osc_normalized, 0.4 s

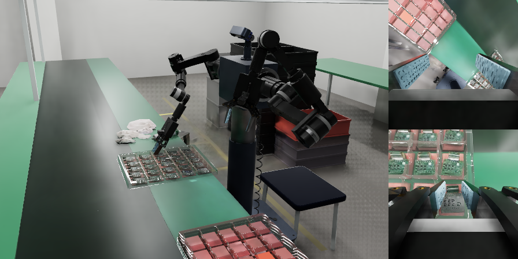R 461 -182 35, 54 0 -84, 0 -100 0, 32. L 303 496 388, 30 0 -95, 63 -75 20, 84. Camera 914 1670 859, -33 -88 -34, -94 35 0

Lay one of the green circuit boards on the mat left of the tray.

[0.005, 0.001, -0.025, 0.000, 0.000, 0.000, 0.18, 0.000, 0.000, 0.000, 0.000, 0.000, 0.000, -1.00]
